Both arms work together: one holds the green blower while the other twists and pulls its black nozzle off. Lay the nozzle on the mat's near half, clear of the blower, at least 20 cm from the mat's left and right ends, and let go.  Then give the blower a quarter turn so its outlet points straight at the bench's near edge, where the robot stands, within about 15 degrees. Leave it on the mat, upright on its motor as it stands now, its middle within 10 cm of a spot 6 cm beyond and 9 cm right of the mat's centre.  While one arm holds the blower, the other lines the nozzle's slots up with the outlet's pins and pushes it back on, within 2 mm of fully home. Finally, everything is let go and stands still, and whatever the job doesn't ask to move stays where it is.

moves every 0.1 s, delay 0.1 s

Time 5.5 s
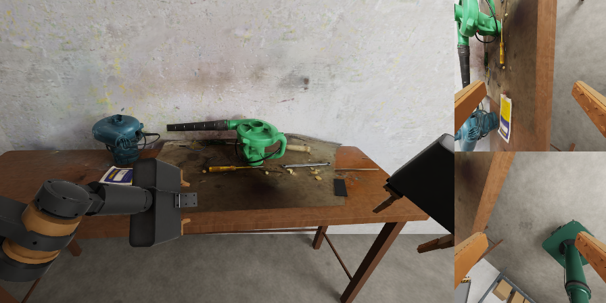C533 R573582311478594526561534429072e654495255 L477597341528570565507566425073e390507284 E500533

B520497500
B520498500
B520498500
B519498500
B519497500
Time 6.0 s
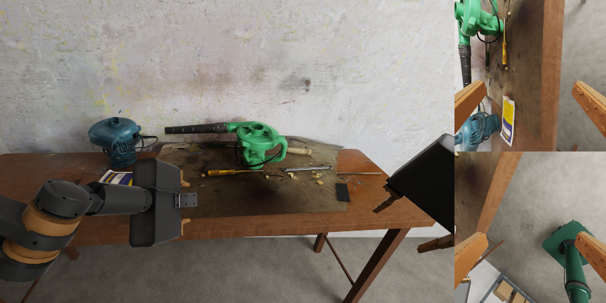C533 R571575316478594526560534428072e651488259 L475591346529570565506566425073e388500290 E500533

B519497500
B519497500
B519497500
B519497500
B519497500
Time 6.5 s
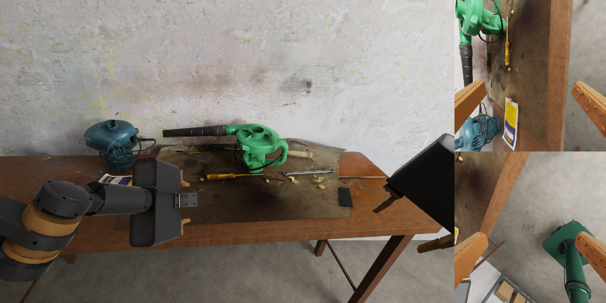C533 R574578308478594526561534428072e654490252 L478593338529570565507566425073e391503282 E500533

B519497500
B519497500
B519497500
B519497500
B519497500
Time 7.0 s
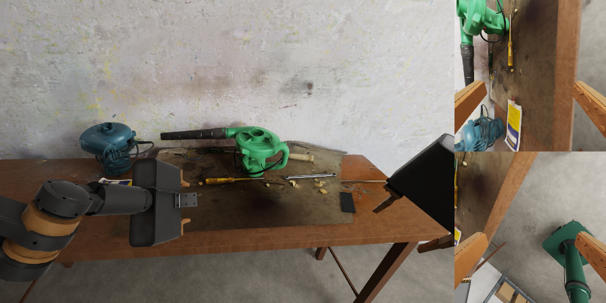C533 R568575308478594526560534428072e647488251 L472591339529570565506566425073e385500284 E500533

B519497500
B519497500
B519498500
B519498500
B519498500
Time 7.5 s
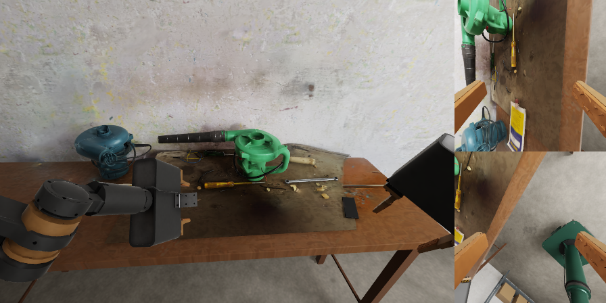C533 R573577311477594526561534429072e654490255 L477593340528570565507566425073e391503283 E500533

B520497500
B520497500
B520497500
B519497500
B519497500
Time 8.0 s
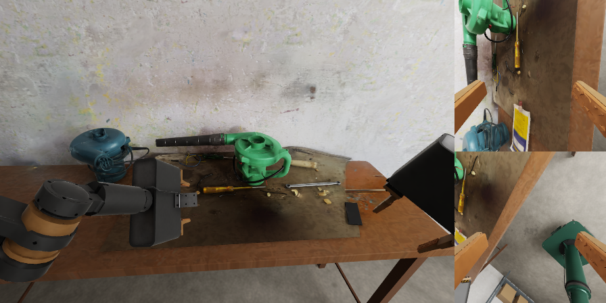C532 R572573310478594526561534428072e652486254 L476589340529570565507566425073e389499284 E500533

B519497500
B519497500
B519497500
B519497500
B519497500
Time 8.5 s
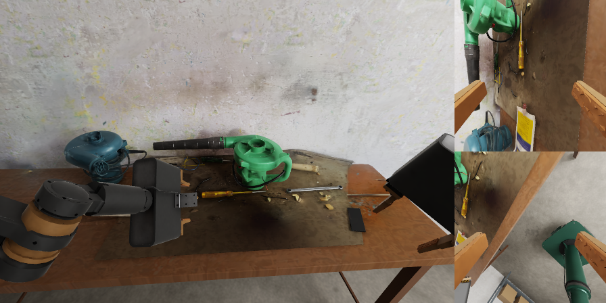C533 R574576313478594526560534428072e653489256 L478592344529570565506566425073e390502288 E500533

B519497500
B519497500
B519497500
B519498500
B519498500
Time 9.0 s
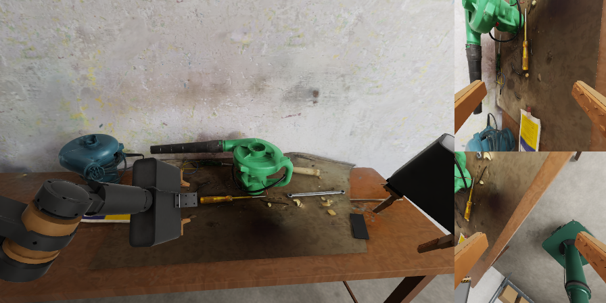C533 R571581308478594526561534428072e651494252 L475596338529570565507566425073e388506282 E500533

B519498500
B519497500
B519497500
B519497500
B519497500
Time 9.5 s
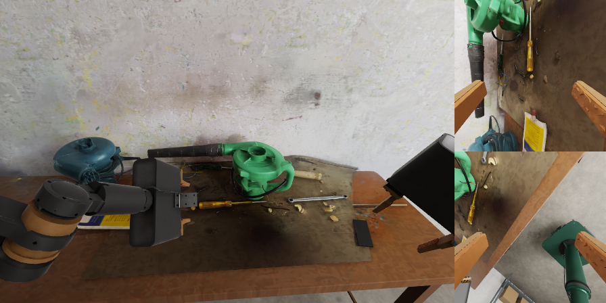C533 R570583310478594526561534428072e651495254 L474598340528570565507566425073e388508283 E500533

B520497500
B520497500
B520497500
B519497500
B519497500
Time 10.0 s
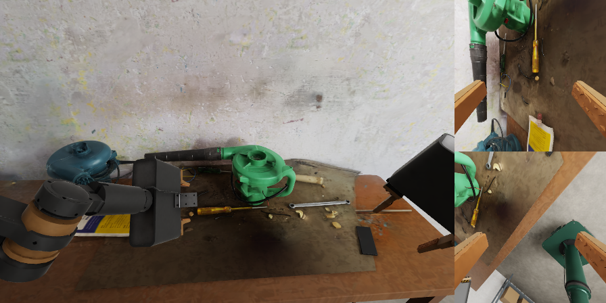C533 R574578311478594526561534428072e654491255 L478594341529570565507566425073e391504284 E500533

B519497500
B519497500
B519497500
B519497500
B519498500
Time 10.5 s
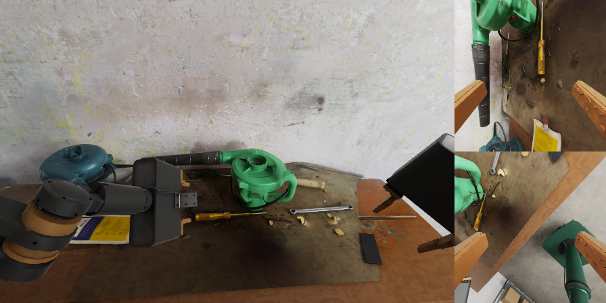C533 R573578309478594526560534428072e653491253 L477594340529570565506566425073e390504284 E500533

B519498500
B519498500
B519497500
B519497500
B519497500
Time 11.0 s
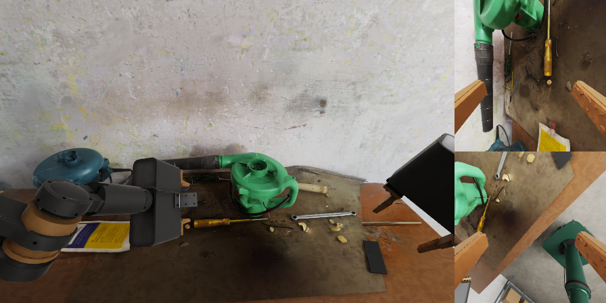C533 R572579311478594526561534428072e652492254 L476595341529570565507566425073e389505285 E500533

B519497500
B519497500
B519497500
B519497500
B519497500
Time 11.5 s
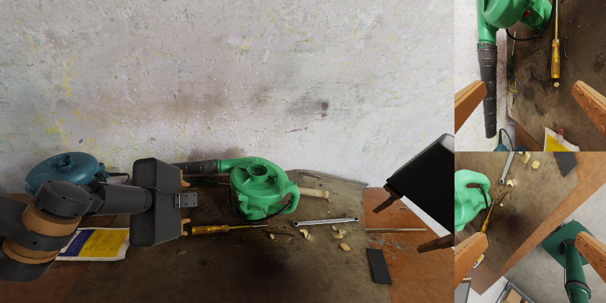C533 R576581312478594526560534428072e656494255 L480597342529570565506566425073e393506286 E500533

B520497500
B520497500
B520497500
B519497500
B519498500
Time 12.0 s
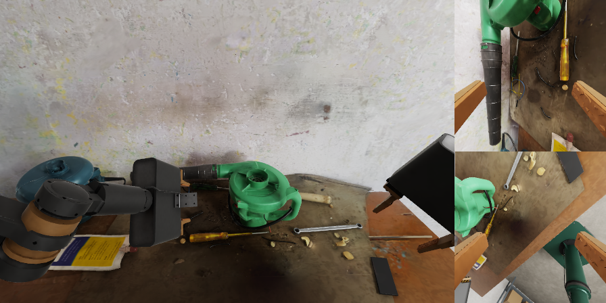C533 R573578311478594526561534428072e653491255 L477594342529570565507566425073e390503285 E500533

B519498500
B519498500
B519497500
B519497500
B519497500
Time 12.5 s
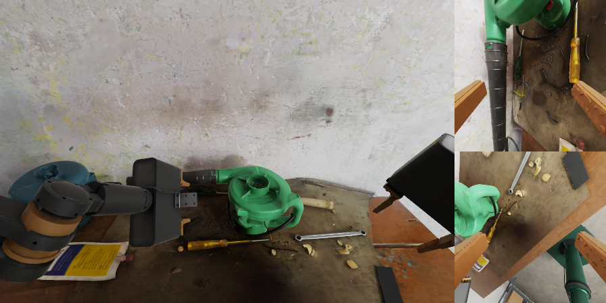C533 R572578309478594526560534428072e651491252 L476593340529570565506566425073e389503284 E500533

B519497500
B519497500
B519497500
B519497500
B519497500
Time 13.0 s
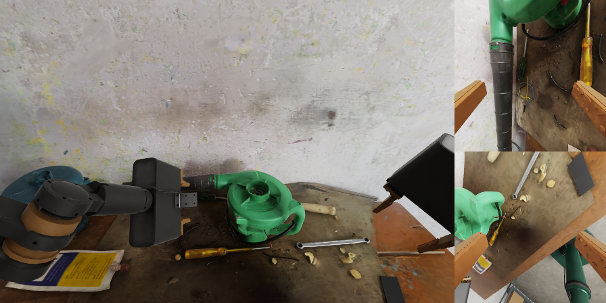C533 R573577311478594526560534428072e653490254 L477593341529570565506566425073e390503285 E500533

B519497500
B519497500
B519497500
B519498500
B519498500
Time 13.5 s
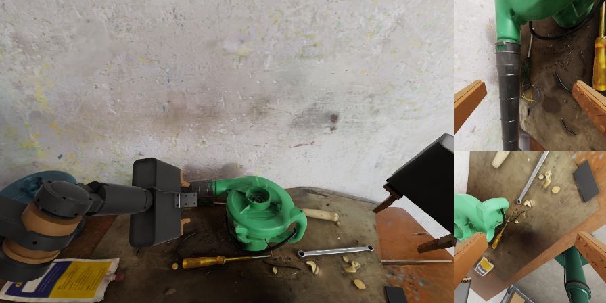C533 R573578310478594526560534428072e653491253 L478594341529570565506566425073e390504286 E500533

B519498500
B519497500
B520497500
B520497500
B520497500
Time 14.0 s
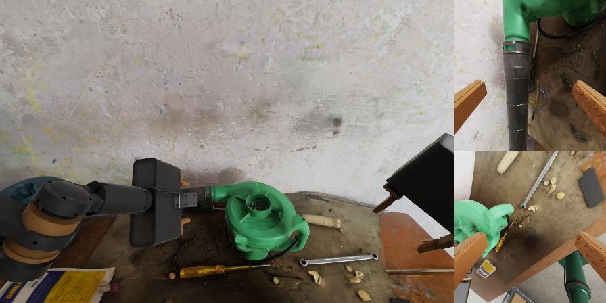C533 R572578311478594526561534428072e652491256 L476593341528570565507566425073e389503285 E500533

B519497500
B519497500
B519497500
B519497500
B514498500
